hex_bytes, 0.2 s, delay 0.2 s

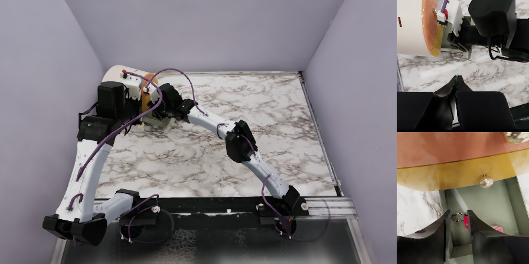R -203 839 594, -74 52 42, 50 0 87, 30. L -208 639 449, 19 59 79, 97 0 -24, 2. Camera 954, 0 87 50, 100 0 0

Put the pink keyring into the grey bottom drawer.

8147FD82E8218527EFD01800800800800800800FFF
